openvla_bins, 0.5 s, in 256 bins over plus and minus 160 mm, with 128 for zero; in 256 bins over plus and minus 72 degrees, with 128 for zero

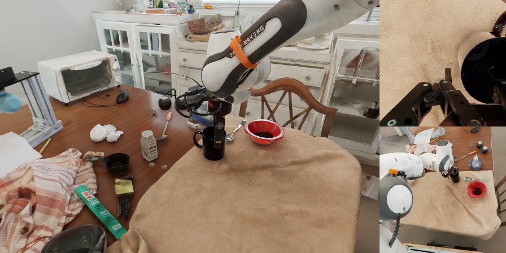R 94 49 777, 1 86 51, 8 -51 86, 44. Camera 537, -2 -86 -52

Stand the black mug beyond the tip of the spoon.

127 79 99 128 128 128 128
